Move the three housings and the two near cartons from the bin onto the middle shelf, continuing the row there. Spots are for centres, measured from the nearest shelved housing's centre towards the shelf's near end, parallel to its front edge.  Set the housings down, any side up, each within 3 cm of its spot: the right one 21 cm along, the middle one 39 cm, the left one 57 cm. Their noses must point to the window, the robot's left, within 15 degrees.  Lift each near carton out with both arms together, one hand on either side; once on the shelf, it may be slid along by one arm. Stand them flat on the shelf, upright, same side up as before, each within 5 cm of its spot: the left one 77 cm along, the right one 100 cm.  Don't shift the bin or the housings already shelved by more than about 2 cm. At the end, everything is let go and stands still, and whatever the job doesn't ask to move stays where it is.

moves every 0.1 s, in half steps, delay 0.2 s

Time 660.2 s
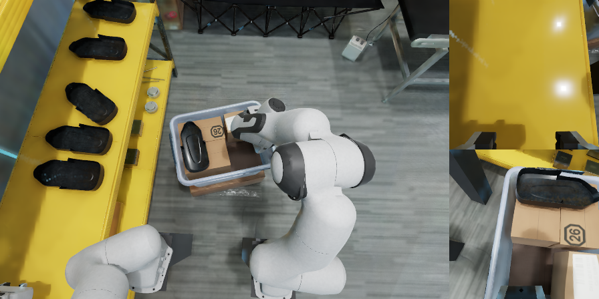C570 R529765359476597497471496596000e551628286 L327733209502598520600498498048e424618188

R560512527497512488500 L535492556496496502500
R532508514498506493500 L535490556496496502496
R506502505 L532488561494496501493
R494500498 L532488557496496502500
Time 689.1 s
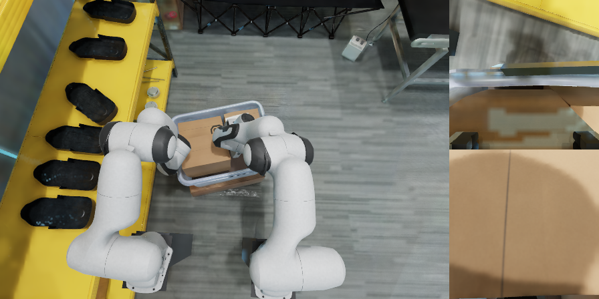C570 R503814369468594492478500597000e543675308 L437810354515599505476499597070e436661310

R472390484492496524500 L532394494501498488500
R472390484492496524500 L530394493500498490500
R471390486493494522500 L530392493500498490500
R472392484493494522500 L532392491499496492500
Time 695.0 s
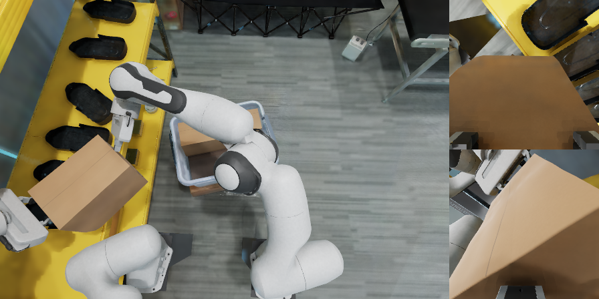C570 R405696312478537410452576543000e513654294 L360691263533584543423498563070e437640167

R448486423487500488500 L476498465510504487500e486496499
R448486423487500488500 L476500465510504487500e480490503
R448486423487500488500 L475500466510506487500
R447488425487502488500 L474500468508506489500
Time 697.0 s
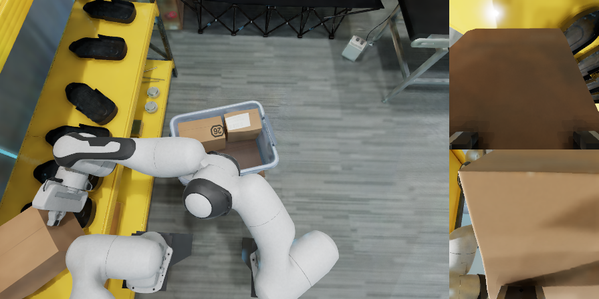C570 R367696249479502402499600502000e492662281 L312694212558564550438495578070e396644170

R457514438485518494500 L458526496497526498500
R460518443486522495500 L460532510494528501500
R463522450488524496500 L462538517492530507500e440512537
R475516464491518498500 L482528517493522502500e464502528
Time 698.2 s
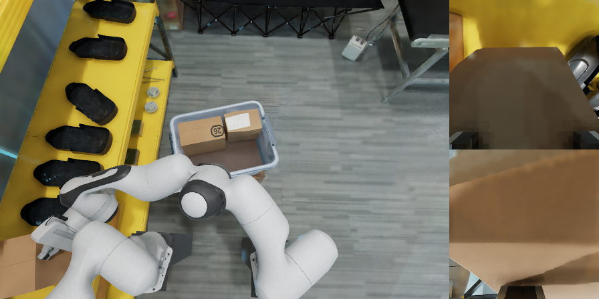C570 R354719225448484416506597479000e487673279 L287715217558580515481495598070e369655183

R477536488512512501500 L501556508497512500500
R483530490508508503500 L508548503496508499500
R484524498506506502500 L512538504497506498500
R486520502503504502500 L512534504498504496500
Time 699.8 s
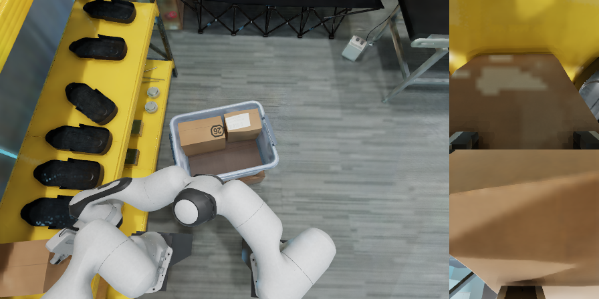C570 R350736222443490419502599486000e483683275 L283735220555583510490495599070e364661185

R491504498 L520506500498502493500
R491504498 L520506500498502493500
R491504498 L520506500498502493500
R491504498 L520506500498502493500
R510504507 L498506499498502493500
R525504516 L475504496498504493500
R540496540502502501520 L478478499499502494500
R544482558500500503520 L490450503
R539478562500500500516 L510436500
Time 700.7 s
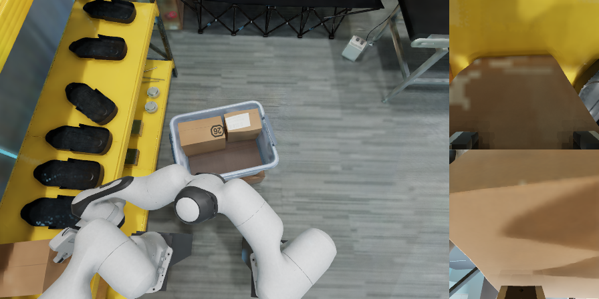C570 R354738226442491419502599487003e485682278 L279734219557582509490496599070e363661187

R539484554500500500518 L534454501496500492500
R539486552502498501518 L557474508496502485500
R538484556502498501511 L563484510498500483500
R538484559500500500518 L566486505498500483500
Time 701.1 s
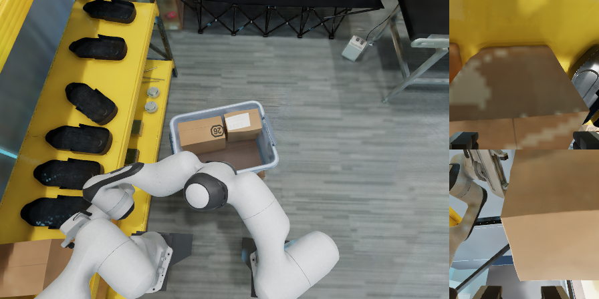C570 R362735238441490419502599487041e492677286 L285723220561579508491497600070e364657187

R538484553500500500518 L571492506498500483500e528470486
R537486548500498500511 L570502510495500484500e526472489
R524488531 L545504506496500489500
R518490523502500501518 L518504503
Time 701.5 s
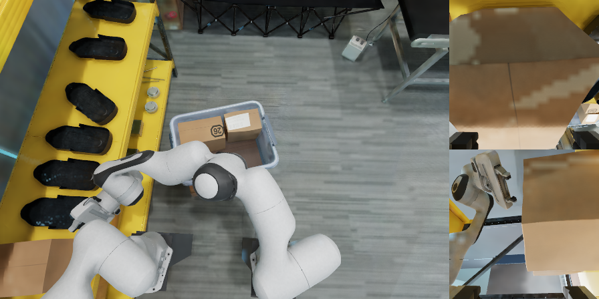C570 R369732251442490419502599486060e498673291 L298720221570571508490499600070e368653184

R516492519503500500520 L503504502
R520492527503500500511 L502504501
R519490524 L502504501
R514494515 L503504502
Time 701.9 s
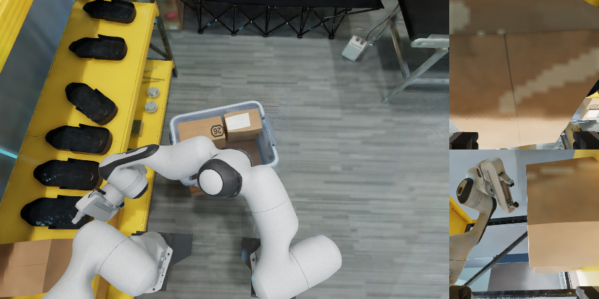C570 R372731256442491419502599487079e502671293 L300720221570571508490499600070e370651184

R510494510 L503504502
R510494510 L502504501
R512494511
R512494511
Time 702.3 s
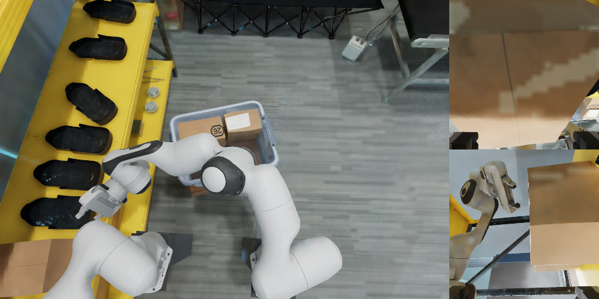C570 R374730259442491419502599487078e504670294 L300720221571570507490500600070e370651184

R510494510
R506494505
R504496501
R503498500
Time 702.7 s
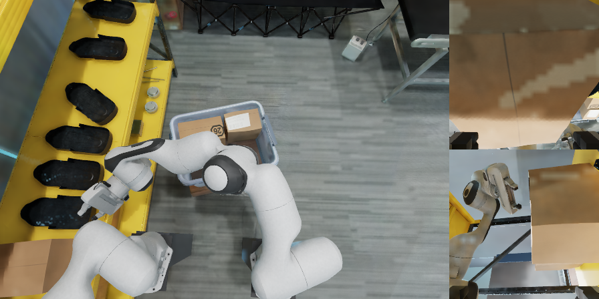C570 R375730261442491419502599487078e505669295 L300720221571570507490500600070e370652184

hold
hold
hold
hold
hold
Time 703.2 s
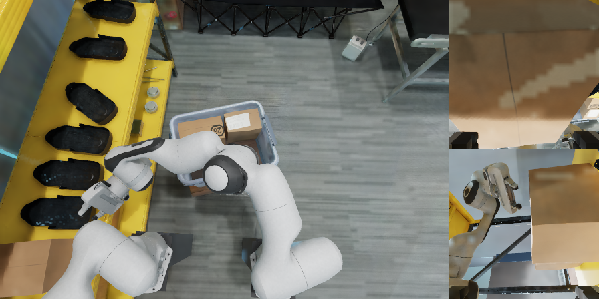C570 R375730261442491419502599487078e505669295 L300720221571570507490500600070e370652184

hold
hold
hold
hold
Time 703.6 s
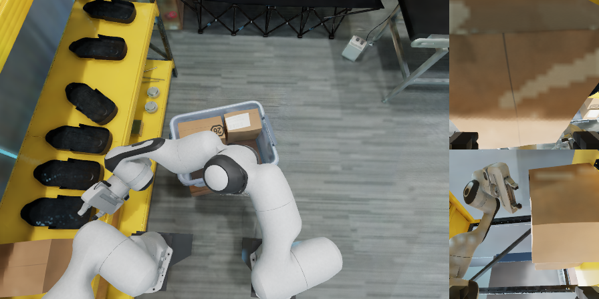C570 R375730261442491419502599487078e505669295 L300720221571570507490500600070e370652184

hold
hold
hold
hold
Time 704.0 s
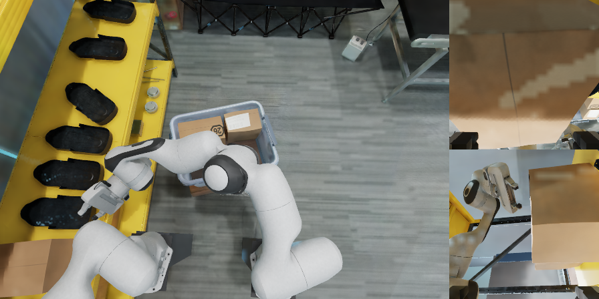C570 R375730261442491419502599487078e505669295 L300720221571570507490500600070e370652184

hold
hold
hold
hold
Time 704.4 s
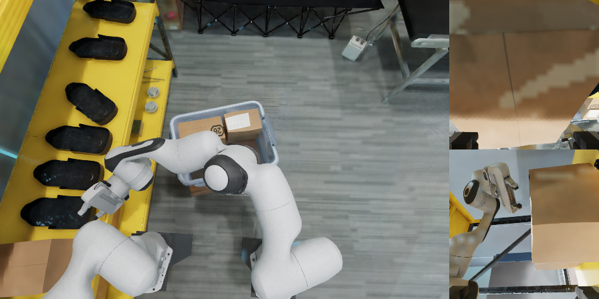C570 R375730261442491419502599487078e505669295 L300720221571570507490500600070e370652184

done
